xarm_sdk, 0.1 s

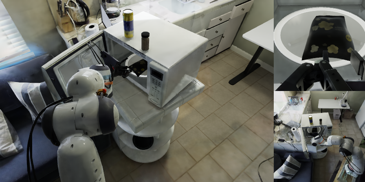R 794 -102 110, 58 -72 -39, -78 -63 1, 40. Camera -57 -133 864, 66 -2 -75, -3 -100 -1
arm.set_servo_cartesian([793.8, -102.1, 110.2, 177.8, -67.2, -48.9])
arm.set_gripper_position(387)

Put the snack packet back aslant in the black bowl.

arm.set_servo_cartesian([812.8, -126.5, 108.9, 178.1, -67.2, -49.1])
arm.set_gripper_position(383)
